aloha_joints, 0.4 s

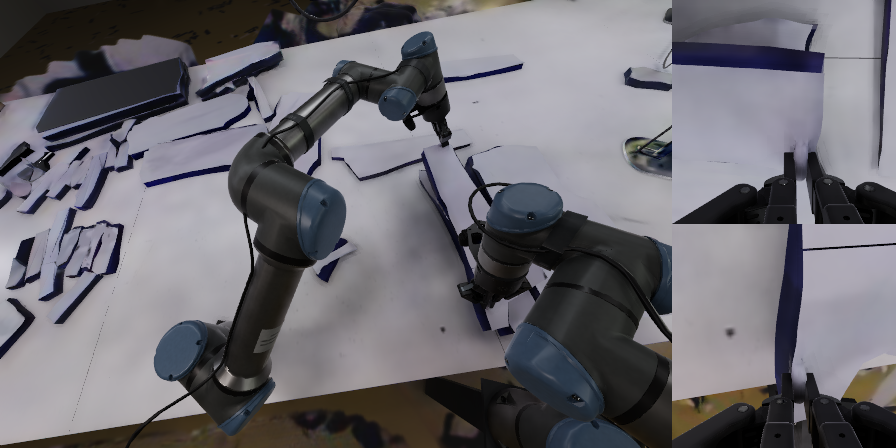R joints -33 -68 -128 -91 92 40, 230 -255 177, -20 -23 -95, 29 -94 17, 9. L joints -112 -142 -42 -75 66 -135, 721 -162 180, 1 -43 -90, 94 31 -14, 9. Camera 75 -3 763, 45 19 -88, 21 -97 -10
[-1.952, -2.481, -0.740, -1.306, 1.159, -2.351, 0.11, -0.576, -1.191, -2.229, -1.594, 1.610, 0.703, 0.11]

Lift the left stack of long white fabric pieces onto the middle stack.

[-1.969, -2.575, -0.746, -1.200, 1.161, -2.363, 0.00, -0.629, -1.266, -2.376, -1.376, 1.596, 0.653, 0.00]
